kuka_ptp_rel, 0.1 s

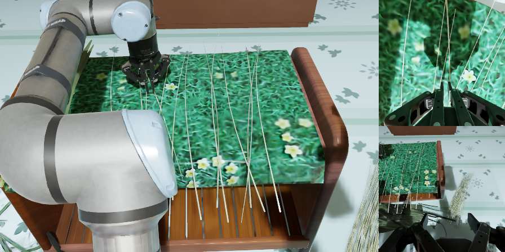R joints -72 -54 -111 -78 82 16, 378 -293 244, 48 1 -88, 0 -100 -1, 88. L joints -84 -132 -48 -89 90 -14, 789 195 31, 0 0 -100, 35 -94 0, 13. Camera -15 8 662, 71 7 -70, 6 -100 -5

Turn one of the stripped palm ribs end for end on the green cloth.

L: PTP_REL {A1 0.03, A2 0.05, A3 -0.04, A4 0.00, A5 -0.01, A6 0.05}
L: GRIP(13.5)
